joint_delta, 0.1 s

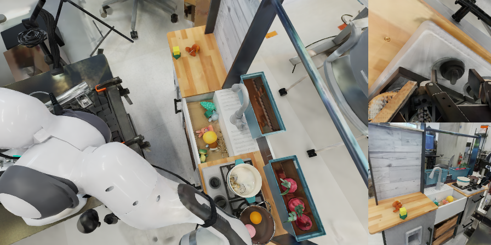R joints -31 82 -34 -57 74 121 -114, 545 -515 36, 37 21 -90, -49 87 0, 46. Camera 450 -341 883, 11 30 -95, 93 -35 0

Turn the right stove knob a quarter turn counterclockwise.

R516428488412492488475499
